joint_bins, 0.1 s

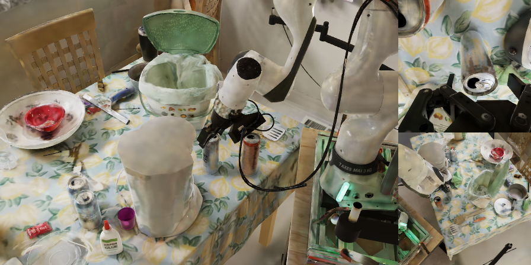R joints -78 23 57 -150 -107 161 105, 424 -64 141, 32 -13 -94, 45 89 3, 85. Camera 198 908 1058, 20 -72 -66, -96 -26 0

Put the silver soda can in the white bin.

128 128 128 128 128 128 127 162
